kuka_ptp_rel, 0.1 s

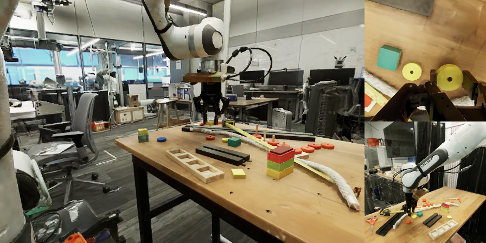R joints 9 22 7 -105 -3 127 1, 614 170 76, -2 0 -100, -28 96 0, 36. Camera 64 -313 227, 64 74 -20, 76 -65 -3

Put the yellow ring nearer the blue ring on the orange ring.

PTP_REL {A1 0.11, A2 0.41, A3 0.01, A4 0.13, A5 -0.10, A6 0.35, A7 0.36}
GRIP(0.0)
